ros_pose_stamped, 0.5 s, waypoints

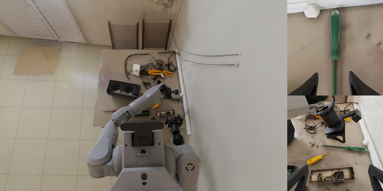R 297 -247 247, 92 1 -40, 1 -100 0, 89. L 518 -273 86, -4 -46 -89, -100 9 0, 44. Camera 72 9 1413, 33 -2 -95, -2 -100 1
right_pose: {position: {x: 0.2969, y: -0.2473, z: 0.2465}, orientation: {x: -0.837, y: -0.006, z: -0.547, w: 0.002}}
right_gripper: {position: 0.0891}
left_pose: {position: {x: 0.5175, y: -0.2726, z: 0.0865}, orientation: {x: 0.654, y: -0.718, z: 0.160, w: 0.177}}
left_gripper: {position: 0.0436}

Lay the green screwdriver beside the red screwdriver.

right_pose: {position: {x: 0.2970, y: -0.2472, z: 0.2464}, orientation: {x: -0.837, y: -0.007, z: -0.547, w: 0.002}}
left_pose: {position: {x: 0.5175, y: -0.2864, z: 0.0771}, orientation: {x: 0.653, y: -0.719, z: 0.163, w: 0.176}}
left_gripper: {position: 0.0446}
